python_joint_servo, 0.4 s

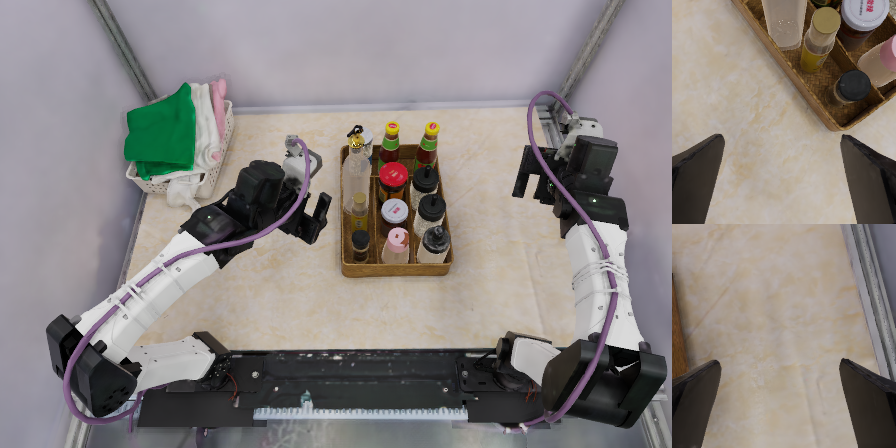R joints -13 64 61 -32 -1 -1, 328 -378 227, 79 -17 -59, -20 -98 0, 88. L joints -38 65 62 -32 -2 -1, 274 104 228, 66 -47 -59, -59 -81 -1, 88. Camera -175 13 952, 50 4 -87, 1 -100 -4
right.servo_j([-0.220, 1.112, 1.061, -0.558, -0.012, -0.012])
right.gripper.move(0.088)
left.servo_j([-0.670, 1.143, 1.085, -0.556, -0.036, -0.010])
left.gripper.move(0.088)

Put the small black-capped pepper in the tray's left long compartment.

finish()
